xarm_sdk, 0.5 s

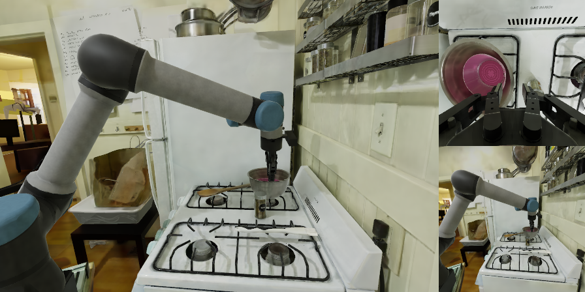R 699 233 149, 7 16 -98, -29 -94 -17, 35. Camera 372 -487 429, 18 96 -21, 98 -19 -4
arm.set_servo_cartesian([698.5, 232.6, 149.3, -169.9, -0.9, -17.4])
arm.set_gripper_position(354)

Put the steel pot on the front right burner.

arm.set_servo_cartesian([699.5, 234.8, 147.4, -170.4, -0.5, -17.8])
